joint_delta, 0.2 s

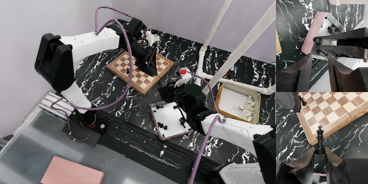R joints 51 88 32 39 -3 19, 256 32 112, 57 77 -29, 70 -64 -32, 18. L joints -16 88 68 -39 41 -22, 285 93 169, 18 -75 -64, -19 -66 72, 28. Camera -120 -10 712, 45 20 -87, 42 -91 1

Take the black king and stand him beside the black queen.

R490523487591471498494 L489509477549487477499
